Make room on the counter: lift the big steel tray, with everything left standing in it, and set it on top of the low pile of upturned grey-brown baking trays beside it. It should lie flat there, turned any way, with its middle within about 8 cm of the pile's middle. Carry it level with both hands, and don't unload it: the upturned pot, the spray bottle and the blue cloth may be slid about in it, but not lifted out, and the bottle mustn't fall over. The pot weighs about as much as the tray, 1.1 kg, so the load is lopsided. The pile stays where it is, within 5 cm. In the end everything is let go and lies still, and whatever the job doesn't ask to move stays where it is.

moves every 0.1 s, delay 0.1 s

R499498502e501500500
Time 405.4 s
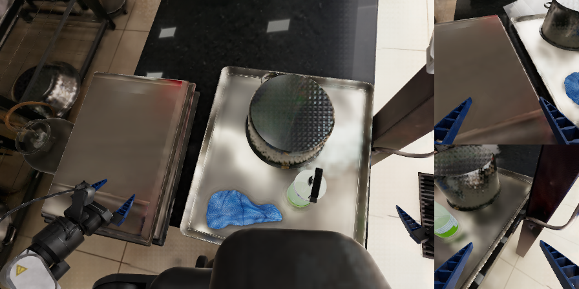C570 R605682270471558576594502534101e585650167 L403679281536557573590500456101e413656180

R495494509503498501500e504499501
R489487519507496502500e508497503
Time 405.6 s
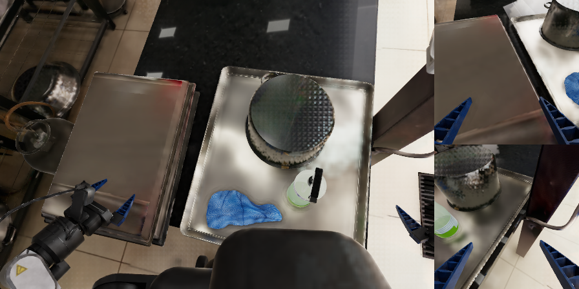C570 R604681271471558576594502534101e586650167 L403679281536557573590500456101e413656180

R483482527510495503500e512496504
R478476533512495505500e515494505
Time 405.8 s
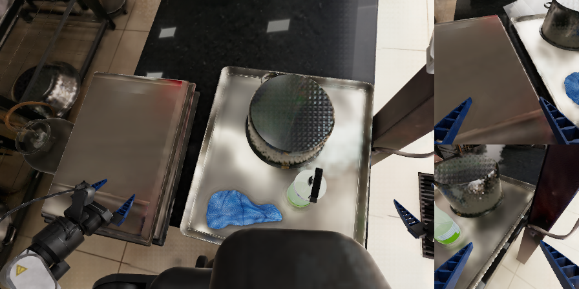C570 R602678275468553579593502537101e588649168 L403679281536557573590500456101e413656180

R474472536513495507500e518493507
R471470537513495508500e521492509
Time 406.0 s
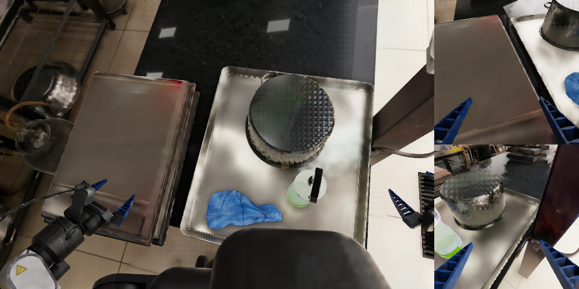C570 R597672282463544582592502540101e591648169 L403679281536557573590500456101e413656180

R470469536512495510500e523490511
R471471535511497512500e524488512
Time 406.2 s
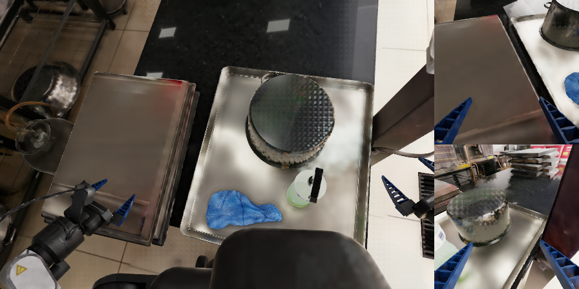C570 R591666290458533585590505543101e595646171 L403679281536557573590500456101e413656180

R474475534509499513500e524487513
R478483531506502514500e524485514
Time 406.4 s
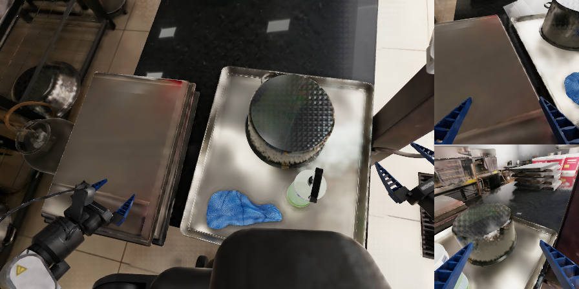C570 R586659297455522586589509544101e600644173 L403679281536557573590500456101e413656180

R484491528502504515500e524484515
R489504524497506514500e523483516
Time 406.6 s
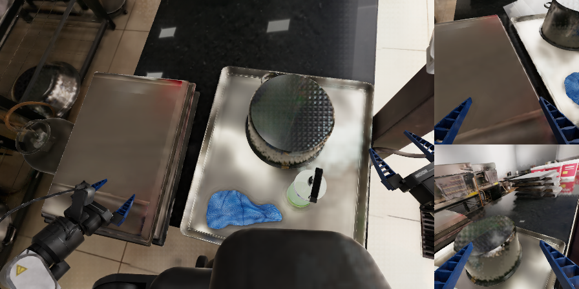C570 R582656303455514588589517543101e604641176 L403679281536557573590500456101e413656180

R496516522493509512500e522482516
R500528517489510511500e520481517
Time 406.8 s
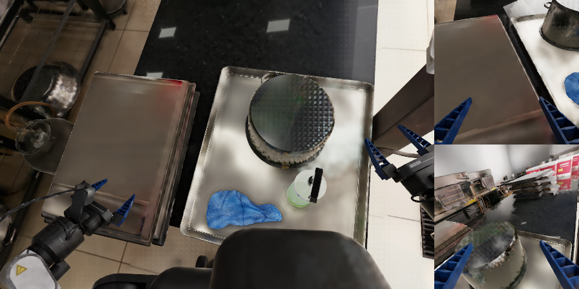C570 R581657308459512590589527536101e609637180 L403679281536557573590500456101e413656180

R505538510486511509500e519481517
R510547503484512506500e517481516
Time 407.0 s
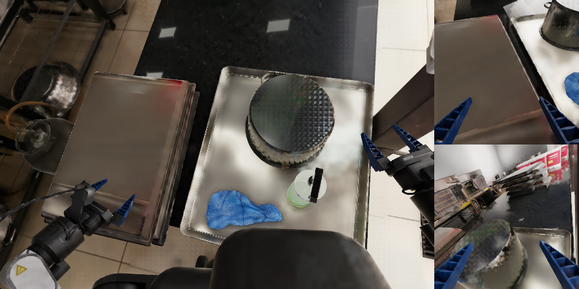C570 R582663312466517592589537526101e613633183 L403679281536557573590500456101e413656180

R513554495482512503500e515481515
R515556487480512500500e513482515
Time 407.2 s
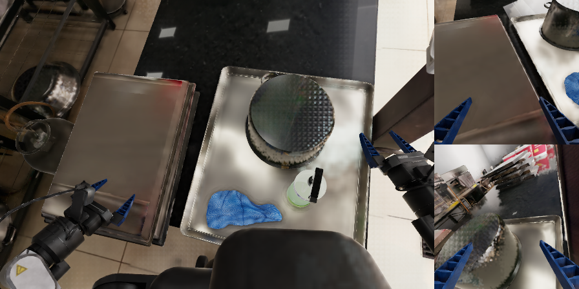C570 R585673312474527593590542513101e616630186 L403679281536557573590500456101e413656180

R517554481480511498500e511483514
R516550477481509498500e509485512
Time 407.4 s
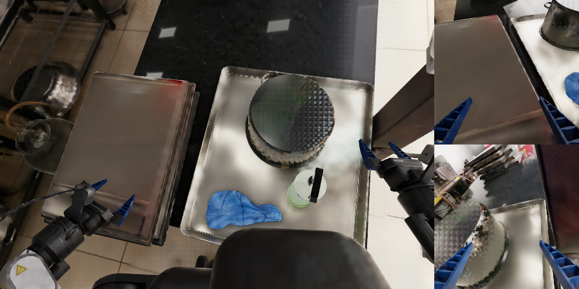C570 R589684309482540590591542499101e618626189 L403679281536557573590500456101e413656180

R516543476484508497500e507487511
R515535477487506496500e506489509
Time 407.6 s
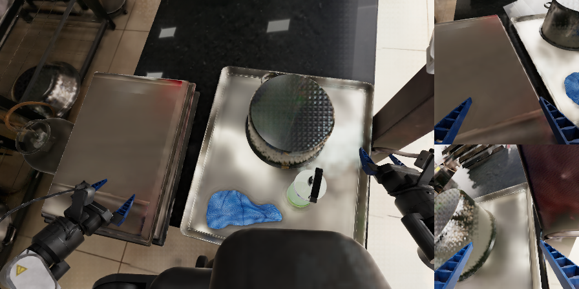C570 R592694304489552585591540487101e620623192 L403679281536557573590500456101e413656180

R511525481490504497500e504492506
R507515488493503498500e502496504
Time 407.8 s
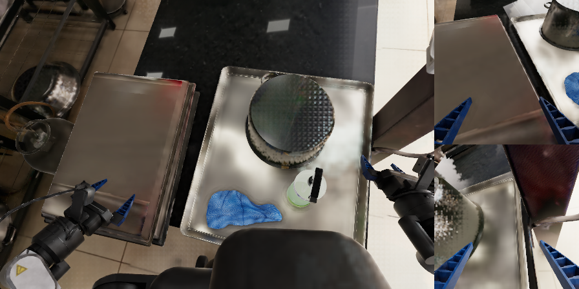C570 R595700300494559580591536480101e621621193 L403679281536557573590500456101e413656180

R503506495497501499500e501498502
hold
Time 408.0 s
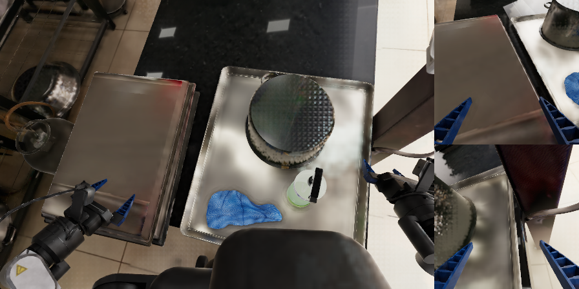C570 R597703298496562578591534477101e621620194 L403679281536557573590500456101e413656180

hold
hold
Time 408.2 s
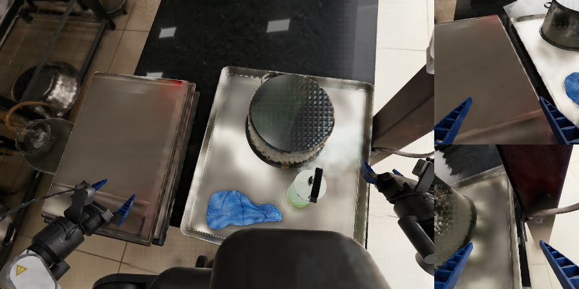C570 R596703298496563578591534477101e621620194 L403679281536557573590500456101e413656180

hold
R500500500500500500492 L505497505498500500500
R500500500500500500492 L510493510497499500500
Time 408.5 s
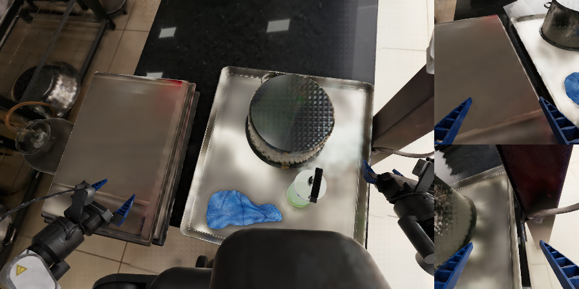C570 R596703298496563578591534477100e621620194 L403679282536558573590500456101e412655180

R500500500500500500488 L522485521495499501488e473481505
R500500500500500500492 L531481528492498501487e460472514
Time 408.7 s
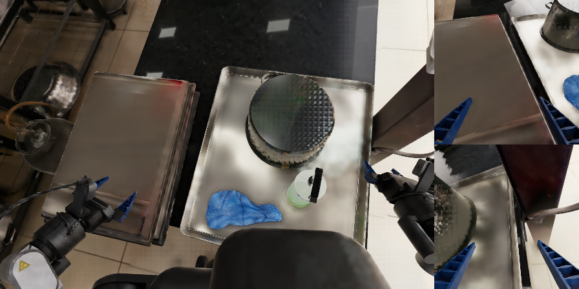C570 R596703298496563578591534477092e621620194 L406677285535560572591498458099e409654181

R500500500500500500488 L541480533489499502480
R500500500500500500492 L544478540489499502487
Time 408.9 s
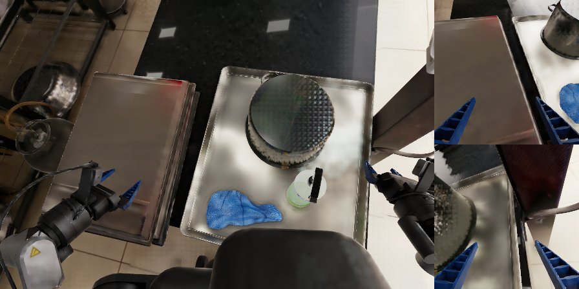C570 R596703298496563578591534477085e621620194 L412673291533565568592494461087e400648186

R500500500500500500488 L548478544490499502480
R500500500500500500492 L548481545491499501486e461452581
